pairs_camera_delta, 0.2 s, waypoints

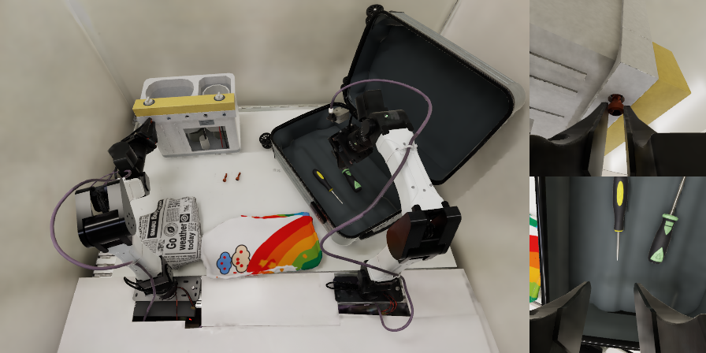R 243 -47 872, -25 17 95, 81 -50 30, 42. L -385 -176 963, -8 -82 56, -52 -45 -73, 13. Camera 949, -2 -53 -85

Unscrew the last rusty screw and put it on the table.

R: position x=+0 y=+0 z=+0 rotation rx=-0.1 ry=-0.1 rz=+0.0 | L: position x=+3 y=+7 z=-5 rotation rx=+0.8 ry=-0.2 rz=+0.3 grip=-13
